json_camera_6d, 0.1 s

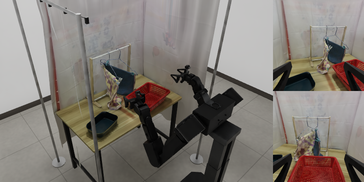R 304 -142 1880, -80 -40 45, 60 -45 66, 100. L -37 32 1634, -48 -57 67, 87 -28 40, 99. Base. Camera 1343, 0 -83 -56
{"right": {"position": [0.304, -0.142, 1.880], "rotation": [0.061, -0.796, -0.602, 0.598, -0.454, 0.661], "gripper": 0.100}, "left": {"position": [-0.037, 0.032, 1.634], "rotation": [0.038, -0.774, -0.632, 0.874, -0.281, 0.396], "gripper": 0.099}, "base": [0.000, 0.000, 0.000]}

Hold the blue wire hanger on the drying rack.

{"right": {"position": [0.304, -0.142, 1.880], "rotation": [0.062, -0.796, -0.602, 0.597, -0.454, 0.662], "gripper": 0.099}, "left": {"position": [-0.037, 0.032, 1.634], "rotation": [0.037, -0.774, -0.632, 0.874, -0.281, 0.396], "gripper": 0.099}, "base": [0.010, 0.000, 0.000]}
